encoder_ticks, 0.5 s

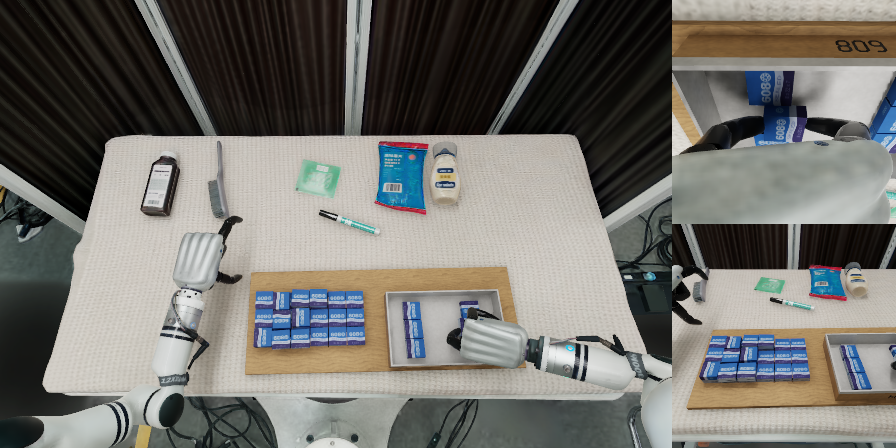R joints 38 -90 -29 -35 -120 90 -17, 329 -271 41, 35 2 -93, -4 100 1, 32, tips -3 97 119, -14 127 140, -19 78 87, -34 80 74, -52 78 70. L joints -30 -105 -13 -66 72 71 21, 480 196 90, 41 -56 -72, 85 -4 52, 105, tips 9 67 142, 20 161 140, 24 79 86, 38 78 74, 53 77 64. Camera 198 -2 873, 40 0 -92, 1 -100 0
2486,1027,1718,1651,682,3073,1859,32,-3,97,119,-14,127,140,-19,78,87,-34,80,74,-52,78,70,1702,849,1898,1302,2867,2854,2291,105,9,67,142,20,161,140,24,79,86,38,78,74,53,77,64

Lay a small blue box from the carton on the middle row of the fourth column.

2633,1134,1767,1262,739,2912,1709,10,-3,97,119,-14,127,140,-19,78,87,-34,80,74,-52,78,70,1702,849,1898,1302,2867,2854,2291,105,9,67,142,20,161,140,24,79,86,38,78,74,53,77,64
